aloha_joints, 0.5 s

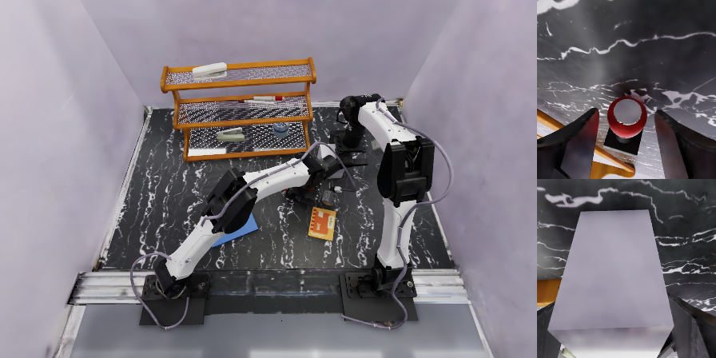R joints 8 124 108 -74 -1 97, 412 -210 86, -1 1 -100, -100 -2 1, 91. L joints -57 141 119 -60 -16 53, 331 -57 24, 30 4 -95, -91 32 -27, 54. Camera -128 12 853, 51 1 -86, 0 -100 -2
[-0.986, 2.456, 2.071, -1.052, -0.284, 0.932, 0.59, 0.142, 2.164, 1.880, -1.297, -0.013, 1.693, 0.99]

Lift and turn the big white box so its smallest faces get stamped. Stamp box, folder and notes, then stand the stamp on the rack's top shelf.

[-0.985, 2.456, 2.063, -1.045, -0.284, 0.932, 0.54, 0.142, 2.155, 1.880, -1.297, -0.016, 1.693, 0.96]
